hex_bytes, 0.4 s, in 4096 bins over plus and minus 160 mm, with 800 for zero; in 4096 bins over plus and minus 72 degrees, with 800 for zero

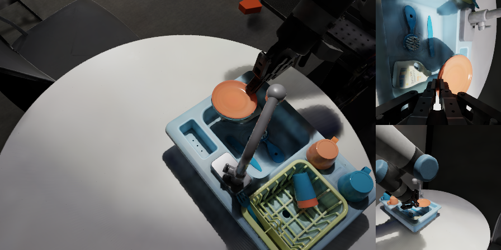R 145 589 401, -53 76 -37, -62 -65 -43, 5. Camera 753, 0 89 46, 100 0 0

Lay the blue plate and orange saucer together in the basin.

A387549DA94380E7ECFFF
